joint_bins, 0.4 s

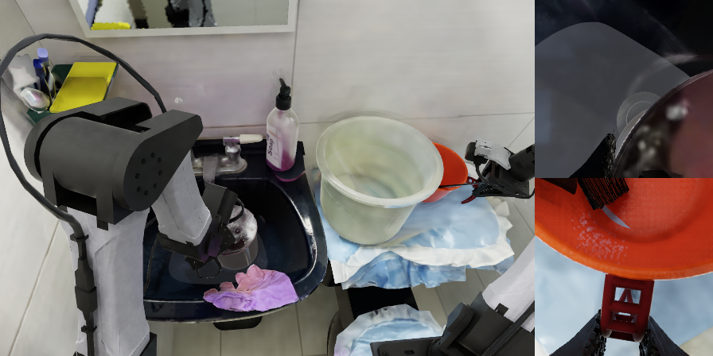R joints -43 135 97 -58 -19 -103, 338 -472 79, 15 31 -94, 85 -52 -4, 22. L joints -23 118 29 22 -16 -54, 290 152 -4, 44 10 -89, 52 -84 16, 12. Camera -52 52 667, 61 -6 -79, -8 -100 1

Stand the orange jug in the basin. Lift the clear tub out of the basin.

128 128 128 126 128 128 0 124 77 114 72 115 127 0
